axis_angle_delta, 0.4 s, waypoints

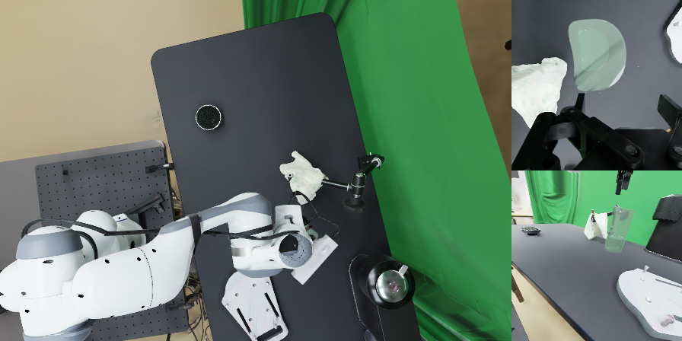R 535 -36 258, 1 -2 -100, -79 -61 0, 84. Camera 474 112 1379, 1 4 -100, 99 -16 0

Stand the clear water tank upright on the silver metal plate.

position: 2.3 3.1 0.1; rotation: 0.86 0.51 0.03 1.6
